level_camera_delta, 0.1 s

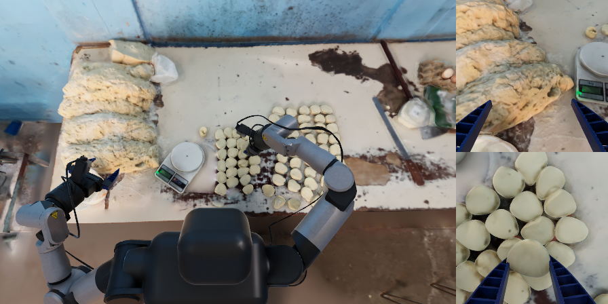R 108 1090 400, -31 94 16, 49 2 87, 47. L -456 958 269, 30 60 74, 92 1 -39, 102. Camera 1144, 1 95 33, 100 -2 0

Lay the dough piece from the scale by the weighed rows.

R580503486501501498497
